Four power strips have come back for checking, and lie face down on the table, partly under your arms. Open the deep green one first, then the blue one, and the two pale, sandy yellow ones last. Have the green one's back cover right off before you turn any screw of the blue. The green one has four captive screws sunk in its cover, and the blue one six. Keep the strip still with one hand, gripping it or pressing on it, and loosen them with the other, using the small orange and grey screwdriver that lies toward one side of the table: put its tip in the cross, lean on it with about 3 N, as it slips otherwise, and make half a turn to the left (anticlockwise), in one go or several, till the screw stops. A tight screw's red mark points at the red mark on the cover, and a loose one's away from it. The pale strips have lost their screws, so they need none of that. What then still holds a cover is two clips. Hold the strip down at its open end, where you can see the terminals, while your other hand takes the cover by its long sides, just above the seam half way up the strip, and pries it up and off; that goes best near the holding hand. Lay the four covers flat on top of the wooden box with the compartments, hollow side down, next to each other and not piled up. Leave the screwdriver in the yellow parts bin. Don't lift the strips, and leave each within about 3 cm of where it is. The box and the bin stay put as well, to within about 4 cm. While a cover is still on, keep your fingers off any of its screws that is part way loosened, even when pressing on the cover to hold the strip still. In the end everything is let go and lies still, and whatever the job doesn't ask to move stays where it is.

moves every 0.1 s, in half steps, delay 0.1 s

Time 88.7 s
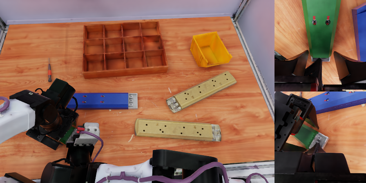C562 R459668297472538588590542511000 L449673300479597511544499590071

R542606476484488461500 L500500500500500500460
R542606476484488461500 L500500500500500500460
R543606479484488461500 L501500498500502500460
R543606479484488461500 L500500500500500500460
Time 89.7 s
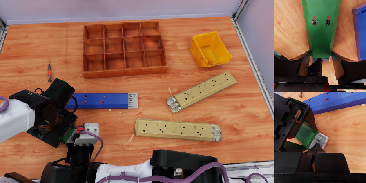C562 R459668297472538588590542511000 L449672300481598510544499590063

R543606479484488461500 L503456499491500482490
R542606476484488461500 L504464499492500485490
R542606476484488461500 L504474499495500490490
R542606476484488461500 L504482499496500492490
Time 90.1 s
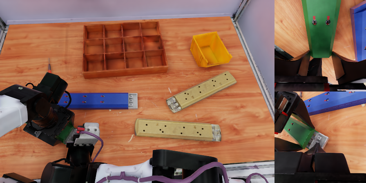C562 R459668297472538588590542511000 L448668300486599508544499590063

R543606479484488461500 L504486499498500493490
R543606479484488461500 L504486499498500493490
R543606479484488461500 L504486499498500493490
R542606476484488461500 L504488499
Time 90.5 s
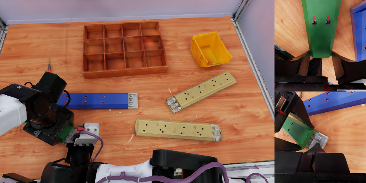C562 R459668297472538588590542511000 L448668300487599507544500590063

R542606476484488461500 L504490499
R542606476484488461500 L504494499
R543606479484488461500 L504496501
R543606479484488461500
